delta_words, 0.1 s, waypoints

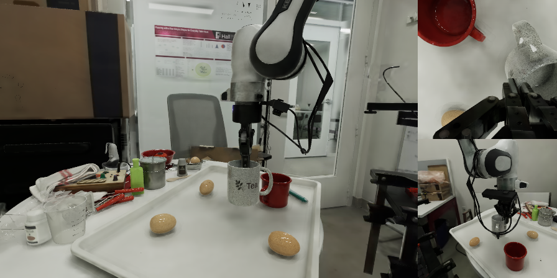R 101 178 584, 2 100 -3, -27 -2 -96, 5. Camera 326, 0 18 98, 100 -1 0

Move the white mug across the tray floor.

R left 5 down 50 near 10 tipaway 1 tipleft 1 close 5
